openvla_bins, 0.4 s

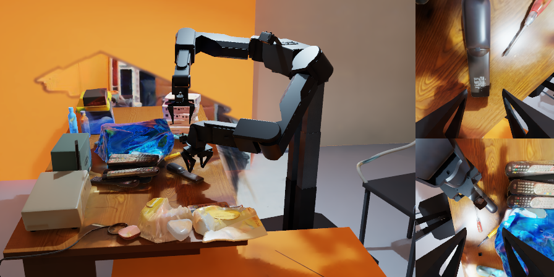R -108 -70 1956, -1 100 5, -100 -1 1, 64. L -47 115 1910, -10 89 45, 74 -24 63, 65. Camera 816, 0 -94 -34

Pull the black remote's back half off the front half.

128 129 128 126 127 128 167 128 130 129 129 127 128 168
